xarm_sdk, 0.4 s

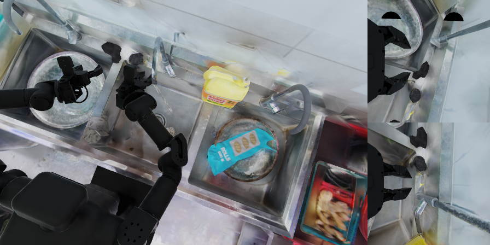R 611 20 70, 70 1 -72, 3 -100 2, 36. L 545 291 113, 63 24 -74, 36 -93 0, 85. Camera 318 -288 1087, 12 4 -99, 34 -94 0
right.set_servo_cartesian([610.7, 20.0, 69.7, 178.5, -44.3, 2.6])
right.set_gripper_position(284)
left.set_servo_cartesian([544.6, 290.6, 113.1, 179.7, -42.2, 21.0])
left.set_gripper_position(667)

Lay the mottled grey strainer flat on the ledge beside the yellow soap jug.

right.set_servo_cartesian([500.7, 16.6, 51.5, 178.1, -40.6, 4.5])
right.set_gripper_position(437)
left.set_servo_cartesian([544.7, 290.9, 113.2, 179.7, -42.2, 21.0])
left.set_gripper_position(670)
